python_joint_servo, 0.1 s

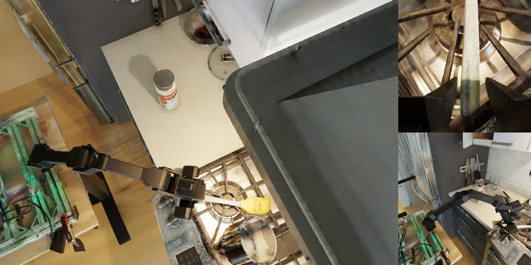R joints -49 142 122 -43 -2 -3, 392 -442 51, 34 -33 -88, -71 -70 -1, 35. Camera 289 -611 1466, 17 24 -95, 82 -57 0
arm.servo_j([-0.857, 2.475, 2.134, -0.743, -0.038, -0.052])
arm.gripper.move(0.035)

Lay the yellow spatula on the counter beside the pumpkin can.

arm.servo_j([-0.857, 2.489, 2.146, -0.741, -0.038, -0.052])
arm.gripper.move(0.034)
